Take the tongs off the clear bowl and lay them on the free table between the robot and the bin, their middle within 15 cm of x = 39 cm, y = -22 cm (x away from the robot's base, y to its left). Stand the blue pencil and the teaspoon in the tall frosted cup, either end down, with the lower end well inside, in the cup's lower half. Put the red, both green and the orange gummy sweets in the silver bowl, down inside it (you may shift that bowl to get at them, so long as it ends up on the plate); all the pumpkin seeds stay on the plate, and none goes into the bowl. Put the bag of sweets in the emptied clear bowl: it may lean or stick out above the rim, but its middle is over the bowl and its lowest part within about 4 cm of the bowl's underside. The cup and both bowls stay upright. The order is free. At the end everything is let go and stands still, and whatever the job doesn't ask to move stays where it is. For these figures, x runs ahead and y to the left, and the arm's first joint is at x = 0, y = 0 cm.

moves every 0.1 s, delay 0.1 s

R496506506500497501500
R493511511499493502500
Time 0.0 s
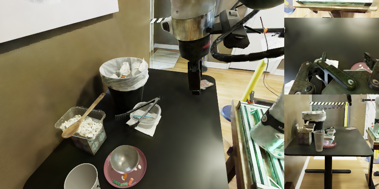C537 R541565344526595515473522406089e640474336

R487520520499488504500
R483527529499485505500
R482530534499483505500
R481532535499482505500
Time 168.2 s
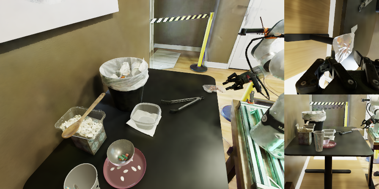C537 R644654468422561517440421513051e668511404

hold
R500504502
R500506503
R498509504
R496512506
R491516507
R486521508
R483524509
R481526511
R482526513
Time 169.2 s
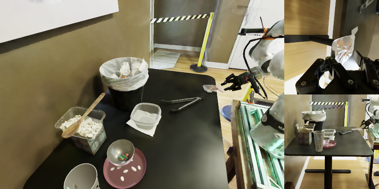C537 R641656468422561515440421512051e668512405

R484525514
R490521514
R494518514
R498515514501502499460
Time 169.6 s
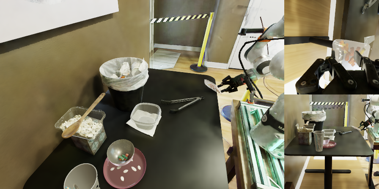C537 R636659468422561514440421513051e667514407

R499513514501503499460
R499513514501503499460
R498513513501502499463
R498512510501502500473
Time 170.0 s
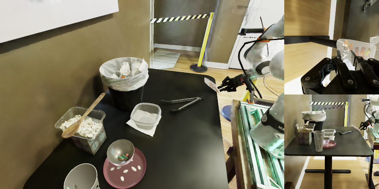C537 R637660469423562515440421513018e667515407

R497510507501501500482
R495507505501500500492
R495505502
R495503501
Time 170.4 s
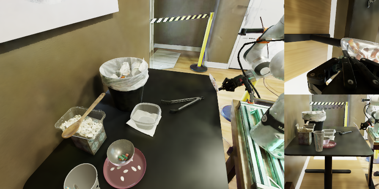C537 R637662471423562517440421513000e667517408

R495503501
R495503501
R495503501
R495503501
R495503501
R495495501
R495488501
R494480501
R493472501
R490461500
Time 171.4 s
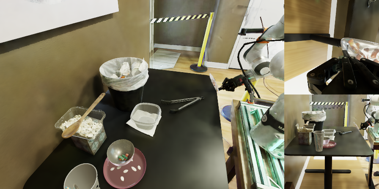C537 R637661472423562517439421512000e667516408

R488453498
R486442494
R486434491
R489436488497501502500
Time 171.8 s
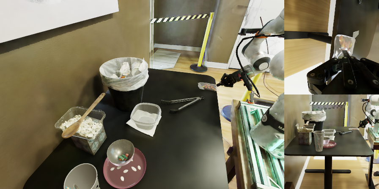C537 R633651475424562517439422511000e663510405

R491442486497501502500
R494458484497501501500
R497472483
R498481483497501502500
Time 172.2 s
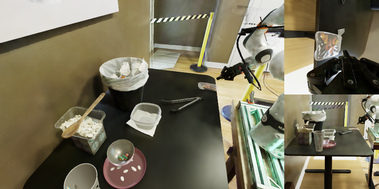C537 R631641476424562517439422511000e659502401

R499486484498501502500
R500487486
R502487489
R503488493
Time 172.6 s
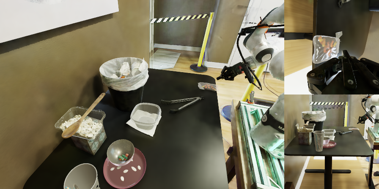C537 R630639473423562516439422512000e659500400

R504491496
R503496498
hold
R500503500
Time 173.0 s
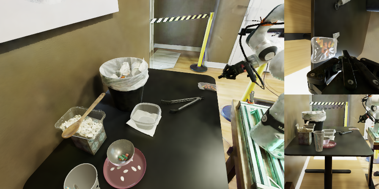C537 R631636472423561517440421513000e658498397

R499503501
R499503501
R499503502
R499503502
R499503502
R499503502
R499503502
R499503502
R500502502
R500502503
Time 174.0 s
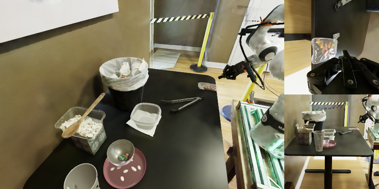C537 R631636471423561517440421514000e658498397

R500501503
R500501502
hold
hold
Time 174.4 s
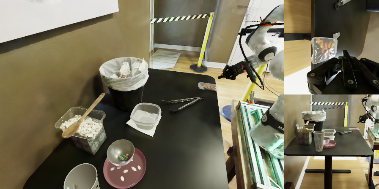C537 R631636472423561517440421513000e658498398

hold
hold
R499502501499500496540
R498504502498501493540
R496507504495502486540
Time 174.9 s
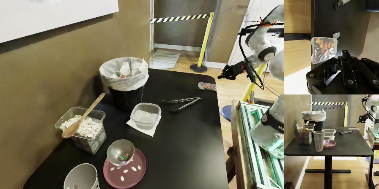C537 R630637472423562517440421513008e658498398

R494510506493504480532
R492509506492505476523
R491507504491505473513
R492505501491505472505
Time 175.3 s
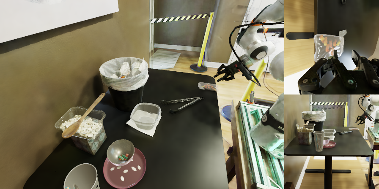C537 R627642477437576514426435520045e650498400

R495504499491506472500
R498504498492506472500
R500505498492507473500
R500505499493507473500
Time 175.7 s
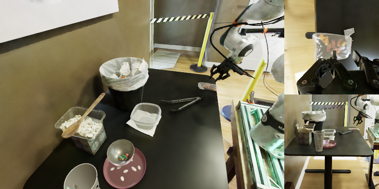C537 R623645479457590509414456527046e639497401

R500505500493507473500
R501506501494507474500
R501508502495507474500
R503510504496506479500
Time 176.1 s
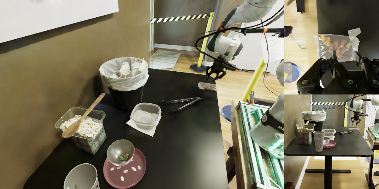C537 R621647479485599501407486534046e624497401

R504512507498505483500
R506516508499504490500
R508519507500503494500
R509520506500502496500
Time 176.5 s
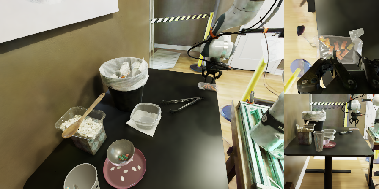C537 R619651479498600499407498537046e615500402

R509520505501502497500
R507516505
R506512505
R504509505
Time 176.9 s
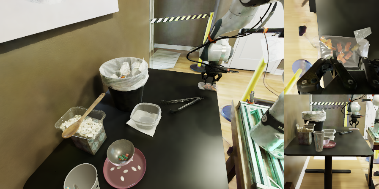C537 R620656480500600498407500537046e614504405

R502507505
R504506504
R505506503
R509505501
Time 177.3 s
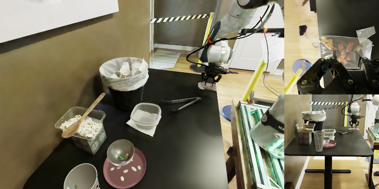C537 R621658480501600498407501537046e614505406

R513504499
R516503498501501501500
R517503496501499501500
R516503495
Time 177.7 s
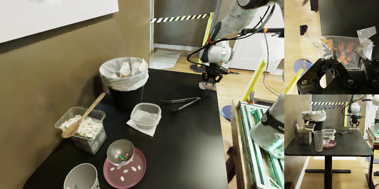C537 R624659480501600498407501537046e615506407

R514503494501497501500
R513503493501497501500
R513502492501497501500
R512502492501497500500
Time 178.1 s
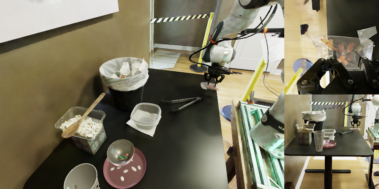C537 R627659480500600498406501535046e616506407

R510502492
R508501492
R506501492
R506501492
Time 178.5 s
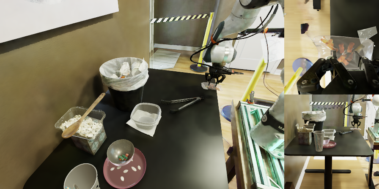C537 R628659480500600499406501534046e617506408

R506501492
R506501492
R505501492
R505501492
R504501493
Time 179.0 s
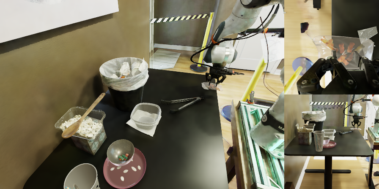C537 R629659479500600500406500533046e618505407

R501501495
R500501497
R499501497
R498501498
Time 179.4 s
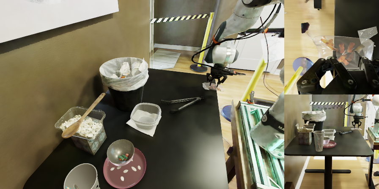C537 R630659478500600500406501533046e619504407

R498501498
R498501498
R498501499
R498501499
R498501499
R498501499
R498501499
R498501499
R498501499
R500488499
R501476498
R505472497502501508500
R508469498505501515500
R512471499508501522500
R516473502510502526500
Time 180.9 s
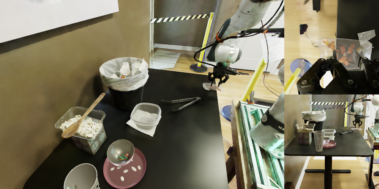C537 R631656475490600501406491532046e627501405

R518476504512502527500
R517479504512502527500
R513482504512501527500
R510483505511501528500
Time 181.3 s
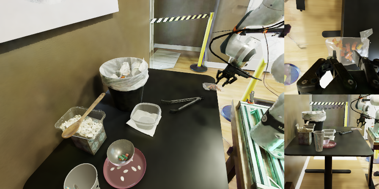C537 R638653473468594509411467531046e644498402

R508486507512501528500
R508489509512502529500
R509494513512502529500
R510498517512502529500
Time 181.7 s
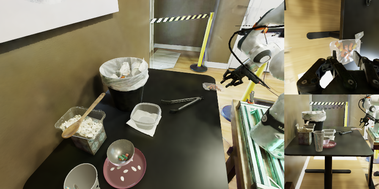C537 R642650468444581516423442527046e659499398

R511502521513503529500
R511504522513503529500
R511507523513504529500
R512508524513504528500
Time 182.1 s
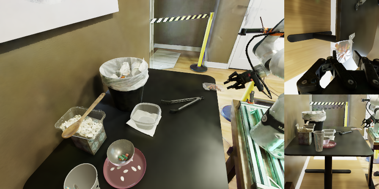C537 R645650466424562522442421521046e673507397

R510507525510504521500
R510507524509504518500
R509505523508503516500
R509504522508502516500
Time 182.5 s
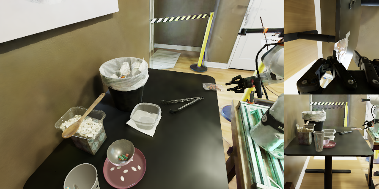C537 R647653466414542528460409515046e684519397

R510504520507502514500
R512506517507502514500
R512507515507501514500
R511505513505501511500
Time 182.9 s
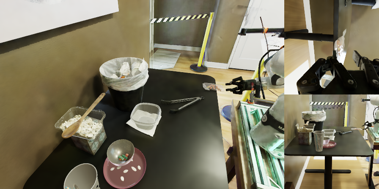C537 R647654468409529531473404511046e689528397

R511504512504500507500
R509502512503500504500
R508499512502500502500
R507498511
